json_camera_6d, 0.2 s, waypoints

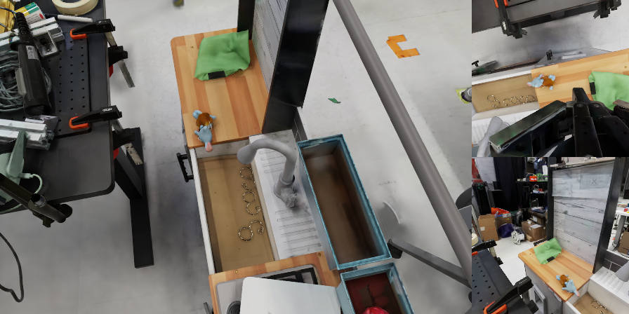R -172 -342 583, -11 52 85, 0 -85 52, 0. Camera 959, 0 -45 -89
{"arm": {"position": [-0.172, -0.342, 0.583], "rotation": [-0.994, -0.058, -0.088, 0.004, -0.854, 0.521], "gripper": 0.000}}

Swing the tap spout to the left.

{"arm": {"position": [-0.147, -0.297, 0.588], "rotation": [-0.997, -0.010, -0.077, -0.031, -0.859, 0.511], "gripper": 0.000}}
